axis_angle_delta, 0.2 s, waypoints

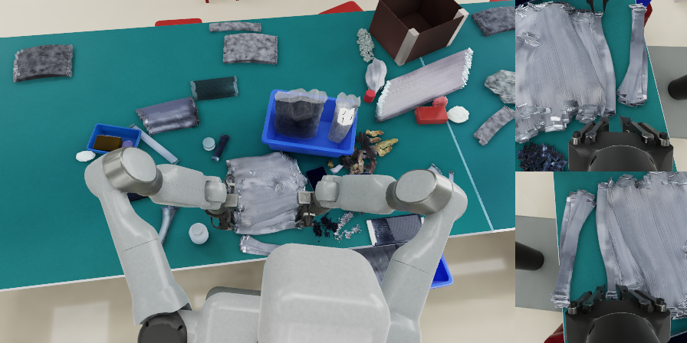R 439 -78 48, -3 24 -97, 99 14 0, 21. L 398 148 70, 1 -24 -97, -100 -5 0, 21. Camera -41 44 1384, 45 3 -89, 10 -100 2

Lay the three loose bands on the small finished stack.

right position: 0.1 0.3 -0.3; rotation: 0.62 0.51 0.60 0.2; gripper: 2.0
left position: 0.2 -1.0 -1.1; rotation: 0.16 -0.18 -0.97 2.1; gripper: 2.0
